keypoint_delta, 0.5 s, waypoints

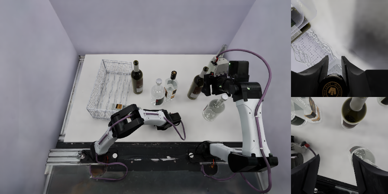R 316 669 432, -23 71 66, 95 3 30, 61. L 4 932 417, -34 64 69, -11 70 -70, 26. Camera 961, 0 87 49, 100 0 0

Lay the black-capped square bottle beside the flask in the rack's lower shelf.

R430492543496498503505495506 L453490511509481521502517484
